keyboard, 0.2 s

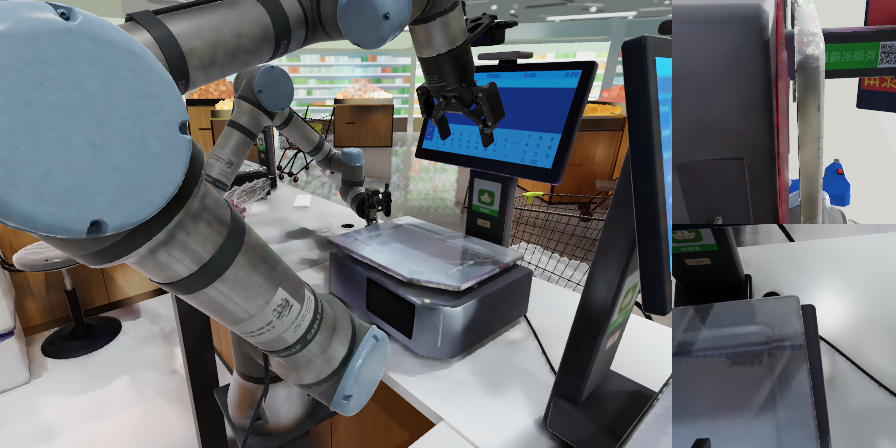R 224 99 672, 40 88 27, 54 2 -84, 88. L 124 373 1032, 25 1 -97, 0 -100 -2, 88. Camera 522, 0 35 94, 100 1 0

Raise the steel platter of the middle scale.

-
